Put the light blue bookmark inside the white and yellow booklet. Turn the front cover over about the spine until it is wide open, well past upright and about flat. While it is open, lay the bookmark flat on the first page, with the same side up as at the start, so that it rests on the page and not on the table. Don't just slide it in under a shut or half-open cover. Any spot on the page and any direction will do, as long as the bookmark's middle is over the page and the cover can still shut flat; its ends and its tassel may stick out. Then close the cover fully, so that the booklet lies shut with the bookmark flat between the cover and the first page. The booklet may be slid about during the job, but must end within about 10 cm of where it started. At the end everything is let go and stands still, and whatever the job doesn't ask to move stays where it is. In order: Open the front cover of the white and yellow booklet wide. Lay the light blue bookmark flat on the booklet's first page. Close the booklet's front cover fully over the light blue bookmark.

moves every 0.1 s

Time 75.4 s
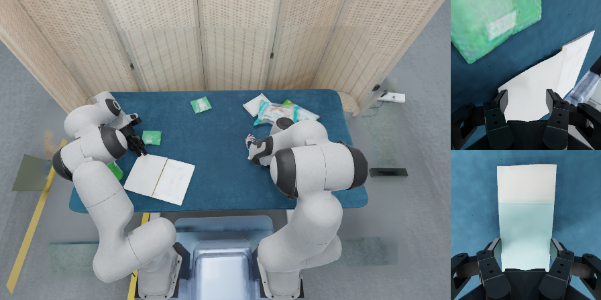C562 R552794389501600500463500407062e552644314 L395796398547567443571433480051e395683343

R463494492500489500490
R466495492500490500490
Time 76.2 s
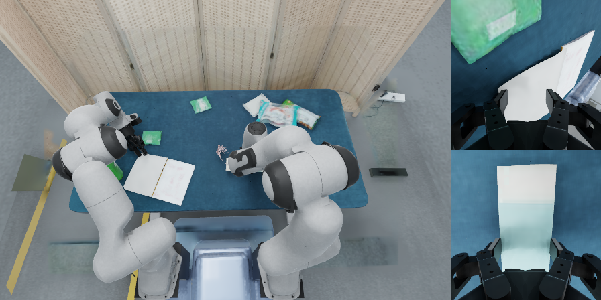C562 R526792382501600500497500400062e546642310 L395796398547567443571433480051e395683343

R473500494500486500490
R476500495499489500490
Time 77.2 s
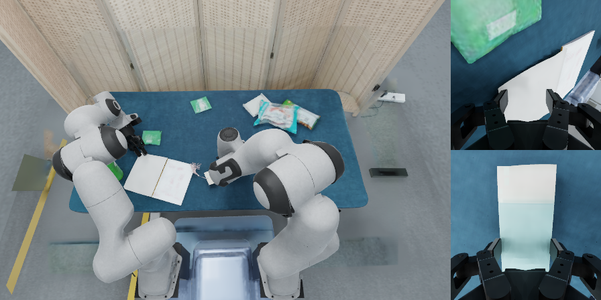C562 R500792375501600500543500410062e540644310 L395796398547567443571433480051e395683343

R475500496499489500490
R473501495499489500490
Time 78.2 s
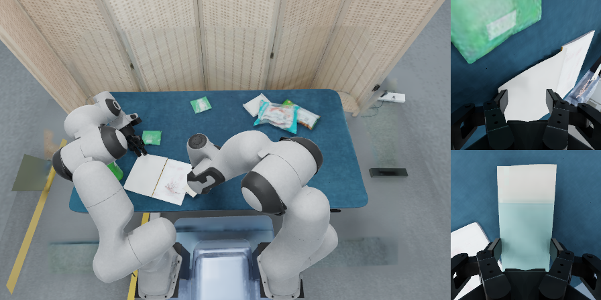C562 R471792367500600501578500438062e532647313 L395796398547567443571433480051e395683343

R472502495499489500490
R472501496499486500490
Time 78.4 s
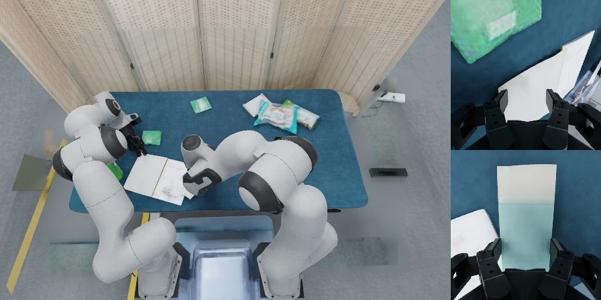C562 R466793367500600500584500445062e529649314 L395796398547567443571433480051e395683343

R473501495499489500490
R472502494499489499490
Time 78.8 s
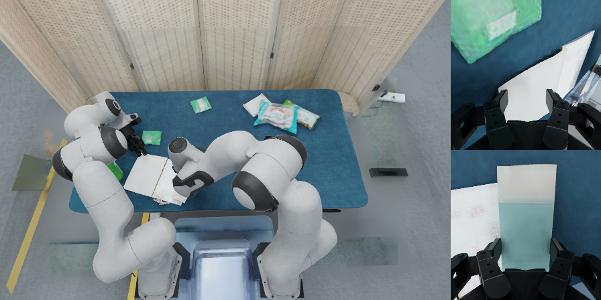C562 R454793363500600500592500461062e525651316 L395796398547567443571433480051e395683343

R473505495499492500490
R476508496499492499490
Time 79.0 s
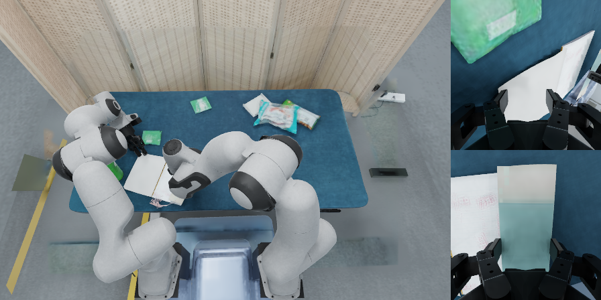C562 R450794362500600500594500466062e523653317 L395796398547567443571433480051e395683343

R476508497499494500490
R481508496500497500490
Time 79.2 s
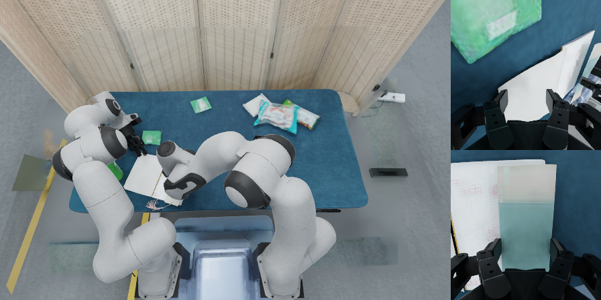C562 R445796361500600500595499470062e520656319 L395796398547567443571433480051e395683343

R487506498500498500490
R487508498
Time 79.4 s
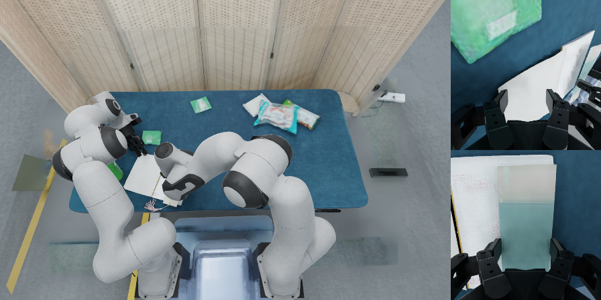C562 R442797360500600500596500471062e519657319 L395796398547567443571433480051e395683343

R488508499
R492504501500499500490
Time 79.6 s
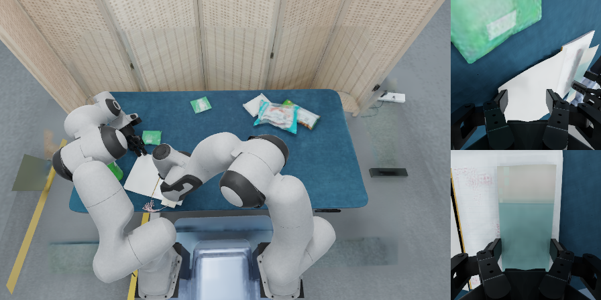C562 R440799360500600500596500471062e517658320 L395796398547567443571433480051e395683343

R495503501
R497505500
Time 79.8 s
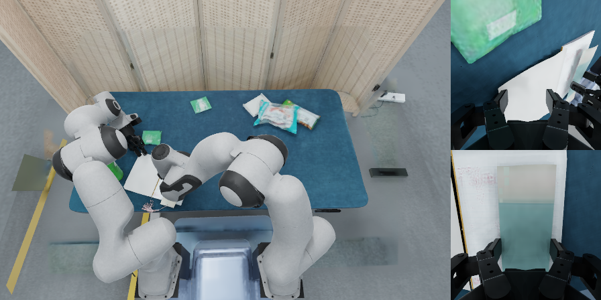C562 R440799360500600500596500472062e517659320 L395796398547567443571433480051e395683343

R496508499
R495508500
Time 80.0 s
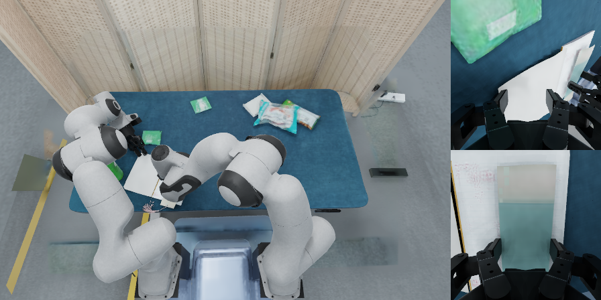C562 R439801359500600500596499472062e516660321 L395796398547567443571433480051e395683343

R495507500500499500490
R497504501
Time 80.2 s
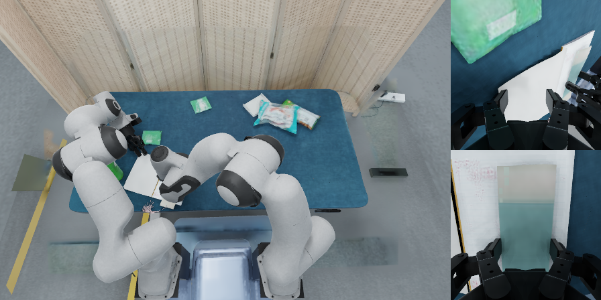C562 R438802359501600500596499473062e515661321 L395796398547567443571433479051e395683343

R498502501
hold
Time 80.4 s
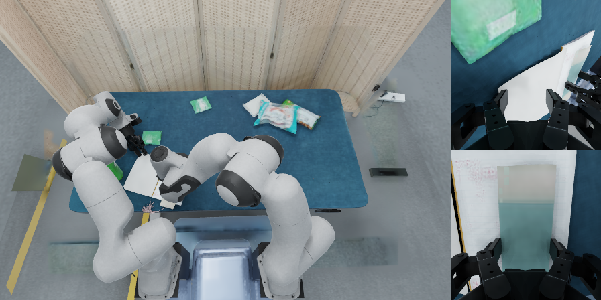C562 R438802359501600500596499473062e515661321 L395796398547567443571433479051e395683343

hold
hold
R499500500500500500516
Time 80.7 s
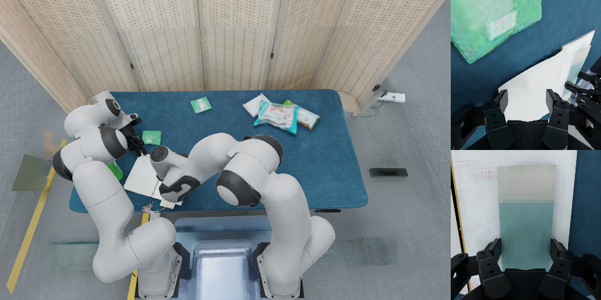C562 R438802359501600500596499473062e515661321 L395796398547567443571433479051e395683343

R499500500500500500516
R500498500500500500516
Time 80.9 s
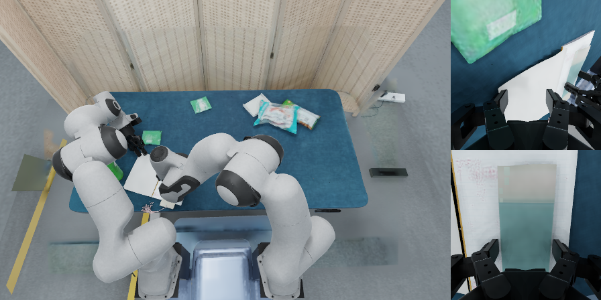C562 R438802359501600500596499473074e515661321 L395796398547567443571433479051e395683343

R500497500500500500509
R499484500500499507500
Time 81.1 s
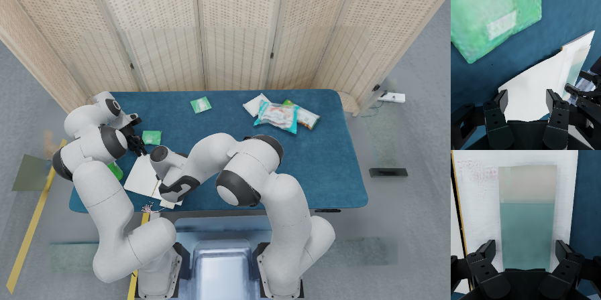C562 R437801360499600500596501473079e516660321 L395796398547567443571433479051e395683343

R498472500500498513500
R499468501500498517500 L502490499
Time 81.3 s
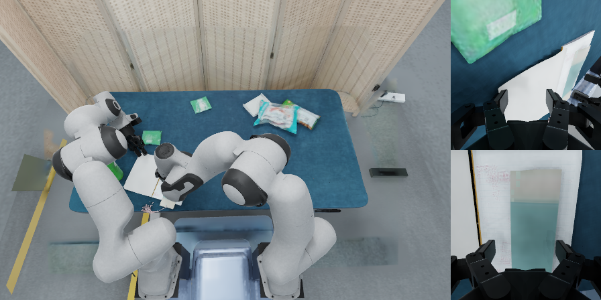C562 R436795360488599500596511475079e520657321 L395796398547567443571433479051e395683342

R498473500500498517500 L504479498499500499500
R490478500500498519500 L509467496501497497500
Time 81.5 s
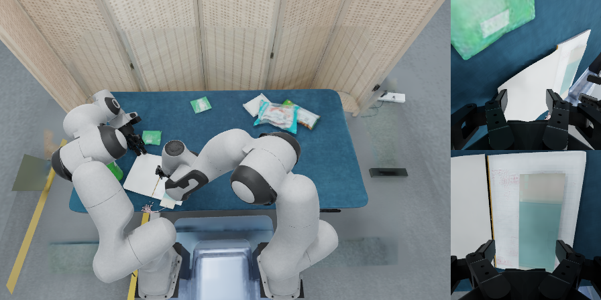C562 R435790361476597500594524476079e526655321 L396792398548567443571432480051e396680341

R491478500500498519500 L512464495503495495500
R492477502500497518500 L516466492506491493500
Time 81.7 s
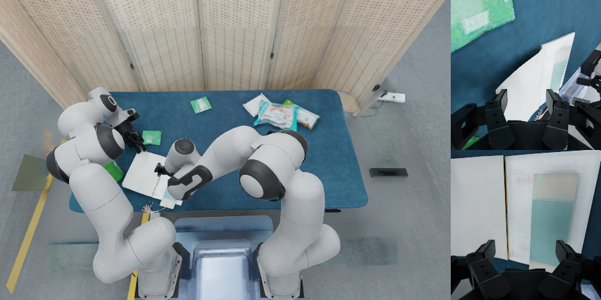C562 R432785362463593500590536477079e531654324 L398784397553567448569431481051e396674337

R491478501500497518500 L519468490509489491500
R490478502499497519500 L523470490510487491500
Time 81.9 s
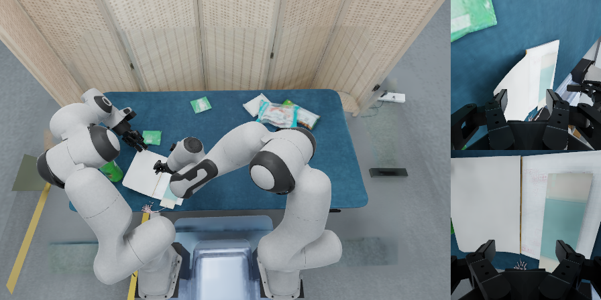C562 R430780362451587499585547479079e538656329 L402778396561567458567428482051e397667331

R491478501500497519500 L523472488510487492500
R491477502500497519500 L529475488509488492500
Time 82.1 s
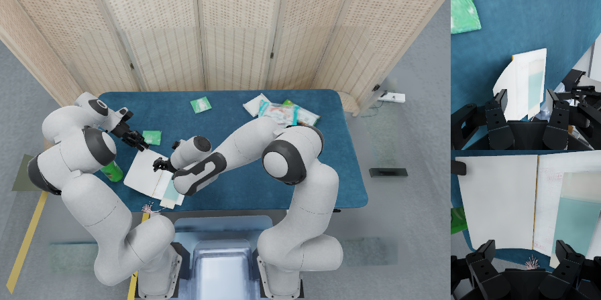C562 R428776364440580498579559480079e546660335 L406773394568566468565426482051e399659325

R490477500500498518500 L533477487508489493500
R491479500500498517500 L536482487505494496500
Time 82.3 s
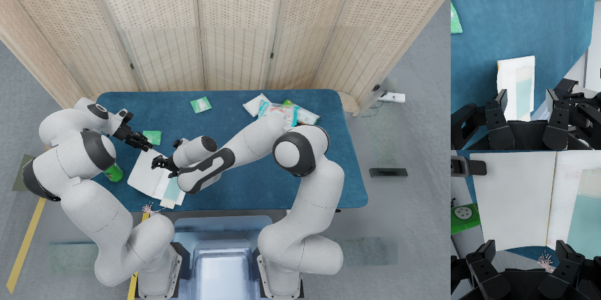C562 R426771364430572497571568481079e554665341 L413769392572565477563424483051e402653319

R493482501501498515500 L536486488503497498500
R494485500501498512500 L531490491
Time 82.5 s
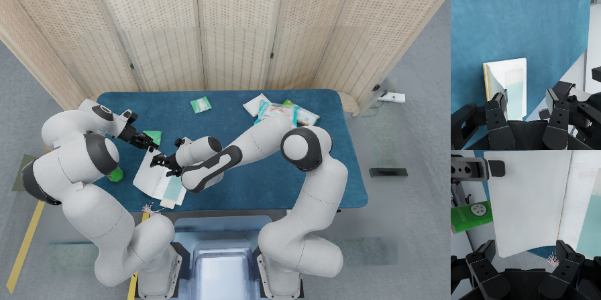C562 R424768364423564496564575482079e559671346 L420766390573565478562424482051e406650316

R497491499500498506500 L530495491
R500497498 L532497489
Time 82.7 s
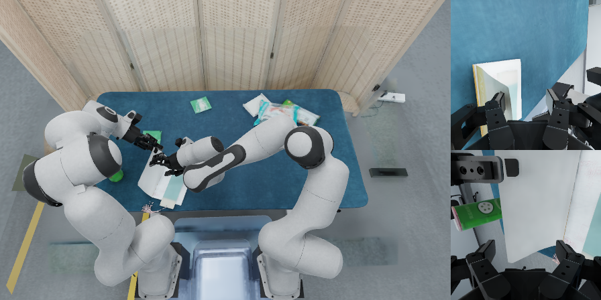C562 R424767364421561495561577482079e562674348 L426766389573565479562424482051e409648314

R500499498 L534498490
R500498499 L510487497500500500512
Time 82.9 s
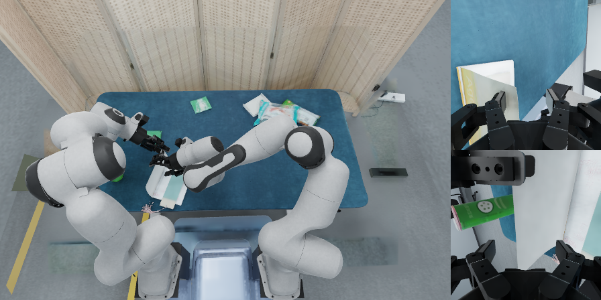C562 R424767364421562495561577482079e562674347 L432766387573565479562424482053e411646313

L485474504500499499512
L478474505500499499509
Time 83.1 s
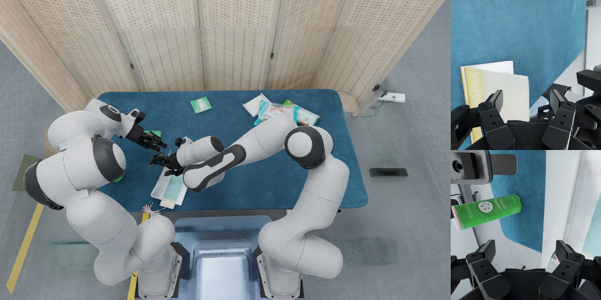C562 R424767364421562495561577483079e562674347 L427760389573565480563424483063e412646312

R512507498 L482476503499501499512
R524516497 L487477504499501500511
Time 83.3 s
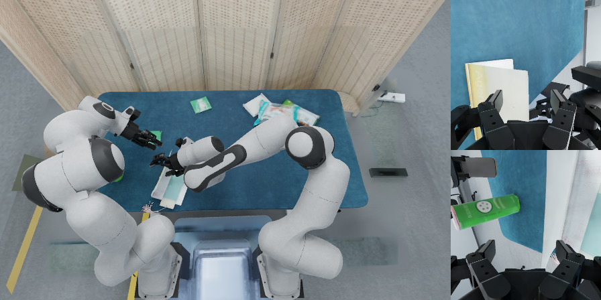C562 R426768364422562495562576482079e563674347 L424757389573565479563424482067e411645311

R525516497 L486476505499500499511
R521517498 L482475504500500499514
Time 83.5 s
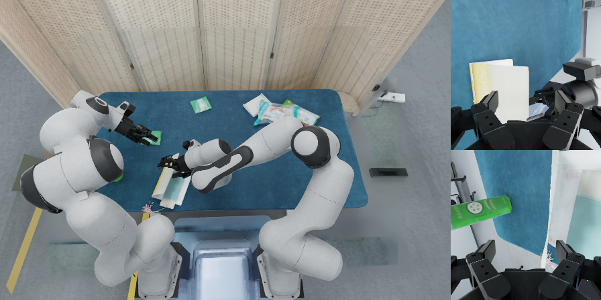C562 R432772364422562495562577482079e568676348 L420752391573565480563424483075e411645310

R518520498 L483476503499501499510
R516519499501500501500 L486477505500501499508
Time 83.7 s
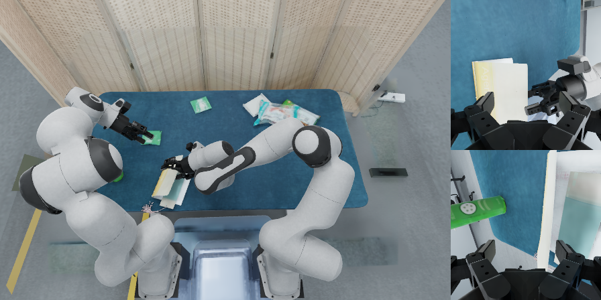C562 R436776363422562495562576482079e570679349 L416747392573565480563424482085e410645310

R516521499 L493487501
R515525500 L502499498
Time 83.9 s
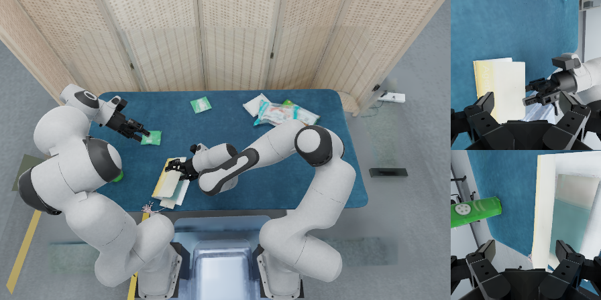C562 R439780364421562495562577483079e572682350 L415746392573565479562424483085e410645310

R512523500 L504501498
R510521499 L502498500
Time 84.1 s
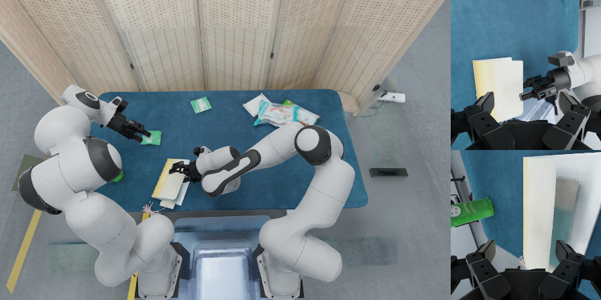C562 R442786363421562495561577483079e574686352 L415746392573565479562424483085e410645310

R510521498 L502497500
R513520496 L502497499
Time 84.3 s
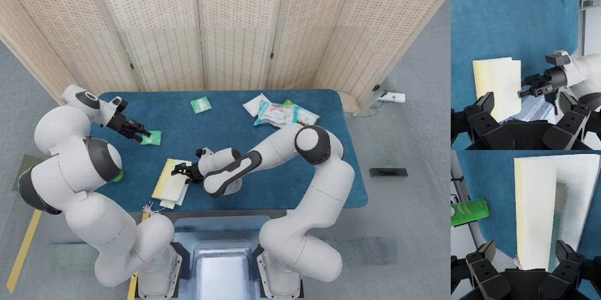C562 R444790363422562495562577483079e575688352 L415746392573565479562424482085e410645310

R513515495 L502497499
R514504495
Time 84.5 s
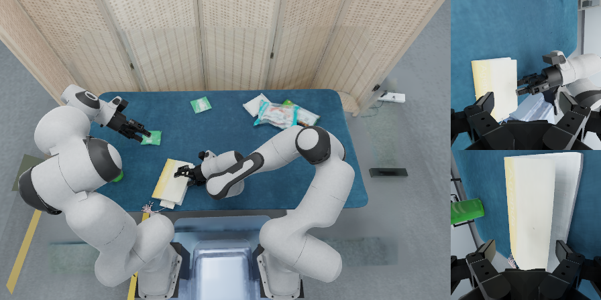C562 R447792362421561495561577483079e577691353 L415745392574564479562423482085e410645310

R516501495
R519491494
